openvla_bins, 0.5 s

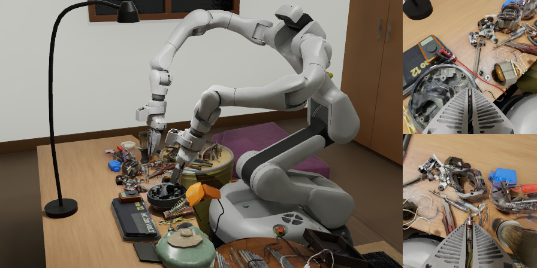R -220 81 2057, -13 96 24, -59 -27 76, 11. L -110 188 1782, -38 80 45, 36 -32 87, 6. Camera 864, 0 -94 -34

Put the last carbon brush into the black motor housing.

128 128 128 128 128 128 26 127 127 127 128 128 128 6
